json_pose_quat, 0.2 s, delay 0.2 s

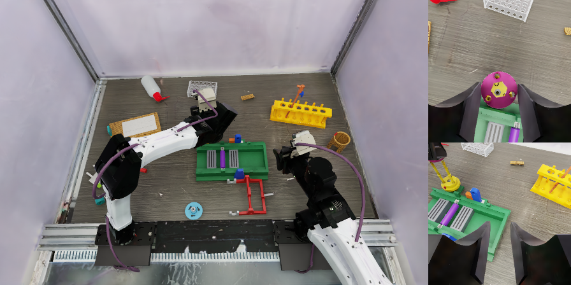R 225 -223 202, 92 34 -19, 34 -94 0, 27. L 384 21 158, 86 19 -48, 23 -97 3, 48. Camera -171 -29 950, 50 2 -87, -1 -100 -3
{"right": {"position": [0.225, -0.223, 0.202], "rotation": [0.112, -0.760, -0.134, -0.626], "gripper": 0.027}, "left": {"position": [0.384, 0.021, 0.158], "rotation": [0.047, -0.853, -0.107, -0.508], "gripper": 0.048}}

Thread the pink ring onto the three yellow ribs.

{"right": {"gripper": 0.028}, "left": {"position": [0.383, 0.023, 0.158], "rotation": [0.033, -0.858, -0.086, -0.506], "gripper": 0.035}}
